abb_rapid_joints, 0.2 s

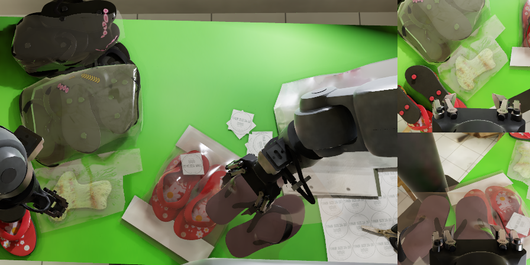R joints 46 54 -120 117 39 0 -30, 226 -60 121, -31 38 -87, 78 63 0, 65. L joints 102 43 -27 -134 -121 29 -24, 210 296 165, -3 2 -100, -47 -88 0, 71. Camera 120 7 1086, 24 1 -97, 3 -100 0
T_ROB_R: MoveAbsJ [46.2,54.1,-120.2,116.9,39.4,0.3,-30.1], vmax, fine, tool0;
T_ROB_R: g_MoveTo 65.3;
T_ROB_L: MoveAbsJ [101.6,42.6,-27.3,-134.3,-121.2,28.6,-23.6], vmax, fine, tool0;
T_ROB_L: g_MoveTo 71.0;

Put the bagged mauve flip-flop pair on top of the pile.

T_ROB_R: MoveAbsJ [43.7,61.0,-115.7,113.3,41.5,0.2,-31.8], vmax, fine, tool0;
T_ROB_R: g_MoveTo 25.0;
T_ROB_L: g_MoveTo 71.6;
